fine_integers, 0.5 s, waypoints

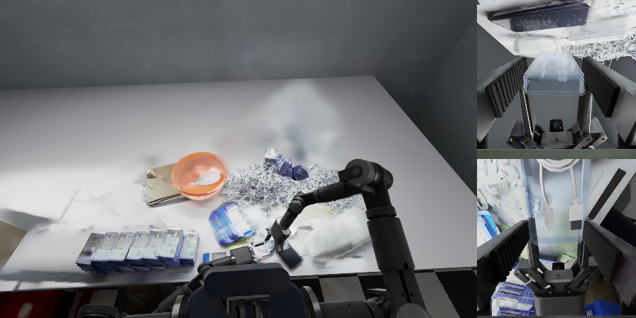R 386 -152 112, -5 24 -97, -96 -29 -2, 59. L 384 -148 88, 32 -91 -25, 95 32 4, 59. Camera -88 20 1280, 67 -3 -74, -6 -100 -1
38609,-15245,11191,-23887,17654,2753,5893,38391,-14828,8756,11358,15320,-8316,5862

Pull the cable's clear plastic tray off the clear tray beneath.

38673,-15250,11013,-23795,17695,2655,6807,38444,-14941,9073,11271,15330,-8381,4723
